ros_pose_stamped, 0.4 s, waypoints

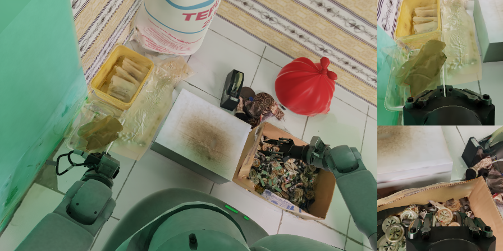R 510 -37 70, 3 56 -83, 100 -6 0, 45. L 140 423 158, 49 23 -84, 14 -97 -19, 2. Camera -8 312 1034, 39 -6 -92, 50 -83 26
right_pose: {position: {x: 0.5100, y: -0.0366, z: 0.0698}, orientation: {x: -0.696, y: -0.655, z: -0.214, w: 0.204}}
right_gripper: {position: 0.0452}
left_pose: {position: {x: 0.1399, y: 0.4233, z: 0.1584}, orientation: {x: -0.958, y: -0.042, z: -0.261, w: 0.109}}
left_gripper: {position: 0.0021}

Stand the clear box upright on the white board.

right_pose: {position: {x: 0.5100, y: -0.0366, z: 0.0699}, orientation: {x: -0.696, y: -0.655, z: -0.214, w: 0.204}}
right_gripper: {position: 0.0456}
left_pose: {position: {x: 0.2372, y: 0.2885, z: 0.1836}, orientation: {x: -0.957, y: -0.030, z: -0.268, w: 0.104}}
left_gripper: {position: 0.0000}
